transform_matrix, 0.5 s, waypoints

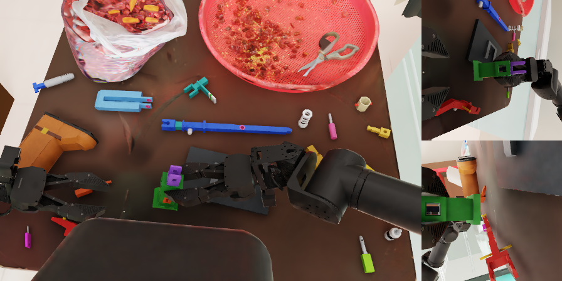R 314 58 112, -13 96 -25, -98 -8 21, 34. L 285 212 75, 7 -93 -37, -99 -12 11, 45. Camera 73 -45 819, 45 4 -89, 9 -100 0
right matrix: -0.179 -0.975 -0.130 0.314 -0.270 -0.078 0.960 0.058 -0.946 0.207 -0.249 0.112; gripper: 0.034
left matrix: 0.150 -0.986 0.067 0.285 -0.361 -0.118 -0.925 0.212 0.920 0.115 -0.374 0.075; gripper: 0.045

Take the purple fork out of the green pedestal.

right gripper: 0.022
left matrix: 0.220 -0.975 -0.033 0.326 -0.490 -0.081 -0.868 0.088 0.843 0.208 -0.496 0.176; gripper: 0.046
